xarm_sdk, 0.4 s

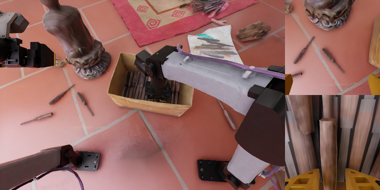R 273 -31 70, -2 -2 -100, -8 -100 2, 27. L 278 345 301, 45 -1 -89, 2 -100 2, 93. Camera 57 1 559, 42 6 -90, 6 -100 -4
right.set_servo_cartesian([272.9, -31.5, 69.7, 179.0, 1.1, -4.5])
right.set_gripper_position(243)
left.set_servo_cartesian([278.0, 345.5, 301.1, 178.7, -26.6, 1.5])
left.set_gripper_position(850)

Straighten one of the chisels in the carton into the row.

right.set_servo_cartesian([274.1, -30.3, 68.9, 179.3, 0.8, -4.5])
right.set_gripper_position(205)
